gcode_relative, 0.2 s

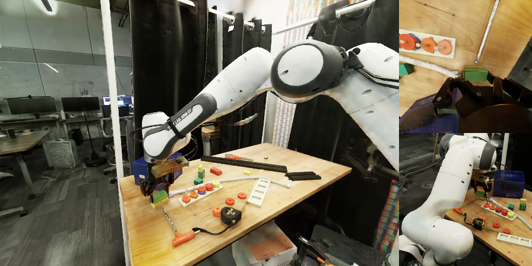R 676 200 35, 0 1 -100, -1 100 1, 64. Camera 138 479 448, 70 -67 -24, -69 -72 -2

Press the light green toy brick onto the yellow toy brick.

G91 G1 X0.0 Y0.0 Z0.0 A0.0 B0.0 C0.0 S24.0
